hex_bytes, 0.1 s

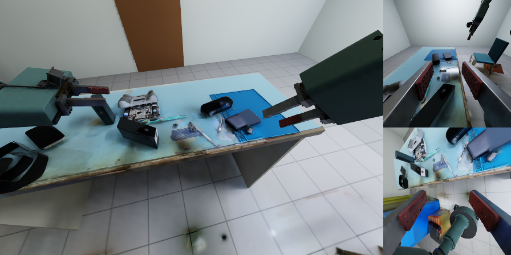R 182 202 197, -57 78 25, 82 57 8, 56. L -216 182 256, 93 24 26, 27 0 -96, 38. Base. Camera 403, -1 76 65, 100 2 0

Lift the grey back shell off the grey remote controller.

8157EB7FF7ED7F58015C37FD7FA8147F77F37D4973800800800
